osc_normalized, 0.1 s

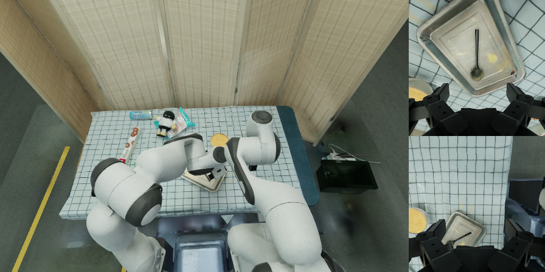R 337 -244 316, 2 -2 -100, -100 -3 -2, 85. L 406 -43 130, 32 20 -93, -52 86 1, 85. Camera -138 -46 1253, 54 0 -84, -2 -100 -1

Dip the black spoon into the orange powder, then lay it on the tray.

done
